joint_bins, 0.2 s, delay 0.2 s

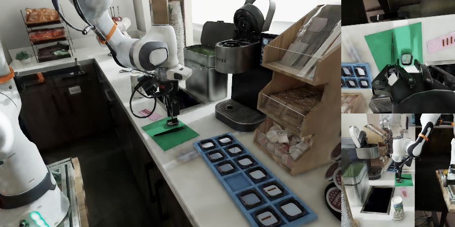R joints 0 9 15 -136 -7 145 28, 489 130 36, 1 -3 -100, 15 99 -2, 56. Camera 193 -551 468, 34 80 -49, 89 -44 -9

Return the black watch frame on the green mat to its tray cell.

128 128 128 128 128 129 128 162
